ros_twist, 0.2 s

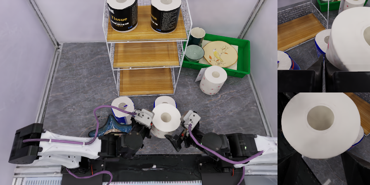R 100 -83 218, 63 72 -29, 76 -65 4, 77. L 157 2 203, 87 -48 -14, -48 -88 0, 0. Camera -155 24 956, 49 3 -87, 0 -100 -3

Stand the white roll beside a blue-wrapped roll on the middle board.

right_twist: {linear: {x: 0.106, y: 0.061, z: 0.105}, angular: {x: 0.27, y: -0.13, z: 0.13}}
right_gripper: {position: 0.076}
left_twist: {linear: {x: 0.112, y: 0.045, z: 0.102}, angular: {x: -0.01, y: -0.04, z: 0.07}}
left_gripper: {position: 0.000}
